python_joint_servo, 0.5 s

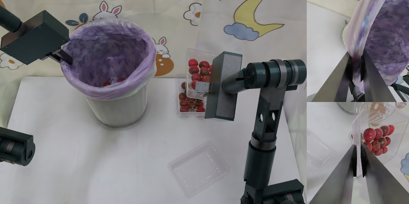R joints -59 106 77 -115 -7 123 -75, 488 -144 267, 41 14 -90, 91 -7 40, 6. L joints -134 -96 98 -97 -33 124 -48, 555 265 277, 12 -46 -88, 23 -85 48, 8. Camera 63 -33 942, 49 5 -87, 10 -100 0
right.servo_j([-1.025, 1.846, 1.350, -2.003, -0.120, 2.145, -1.313])
right.gripper.move(0.006)
left.servo_j([-2.344, -1.668, 1.707, -1.685, -0.576, 2.157, -0.831])
left.gripper.move(0.008)

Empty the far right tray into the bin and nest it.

right.servo_j([-0.799, 1.988, 1.428, -1.780, 0.054, 2.060, -1.156])
right.gripper.move(0.004)
left.gripper.move(0.003)
